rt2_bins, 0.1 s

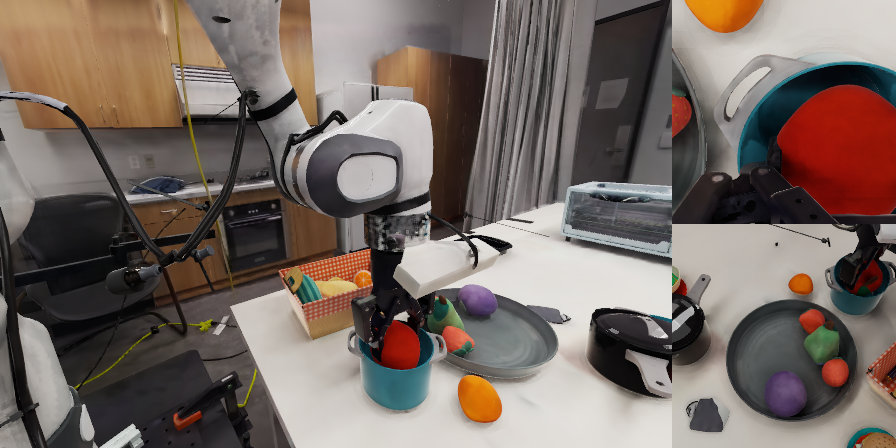R 414 -98 75, 0 -1 -100, -99 17 0, 67. Camera 127 -328 374, 60 76 -27, 77 -63 -5

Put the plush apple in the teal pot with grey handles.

0 128 128 126 128 128 128 176
